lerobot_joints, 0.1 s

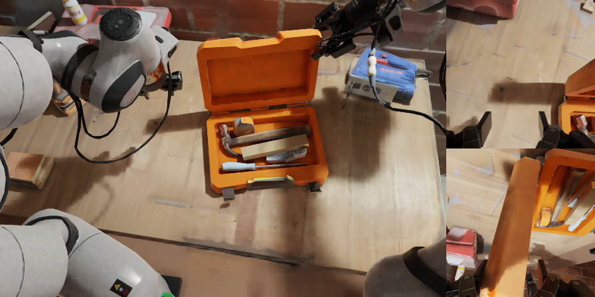R joints -15 31 20 -92 42 104 55, 629 -74 240, -19 76 -63, -95 -31 -9, 64. L joints -22 -20 26 -156 33 155 -39, 473 304 201, 35 11 -93, 27 -96 -1, 62. Camera -107 -6 915, 51 14 -85, 15 -99 -8
{"right_j1.pos": -15.1, "right_j2.pos": 31.0, "right_j3.pos": 19.5, "right_j4.pos": -91.5, "right_j5.pos": 42.4, "right_j6.pos": 104.2, "right_j7.pos": 55.3, "right_grip.pos": 72, "left_j1.pos": -21.7, "left_j2.pos": -19.6, "left_j3.pos": 26.1, "left_j4.pos": -155.6, "left_j5.pos": 33.4, "left_j6.pos": 155.1, "left_j7.pos": -39.4, "left_grip.pos": 70}

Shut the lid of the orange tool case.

{"right_j1.pos": -18.3, "right_j2.pos": 20.7, "right_j3.pos": 21.2, "right_j4.pos": -107.0, "right_j5.pos": 45.5, "right_j6.pos": 108.4, "right_j7.pos": 37.8, "right_grip.pos": 72, "left_j1.pos": -22.1, "left_j2.pos": -27.5, "left_j3.pos": 27.0, "left_j4.pos": -160.4, "left_j5.pos": 31.7, "left_j6.pos": 149.6, "left_j7.pos": -35.4, "left_grip.pos": 69}
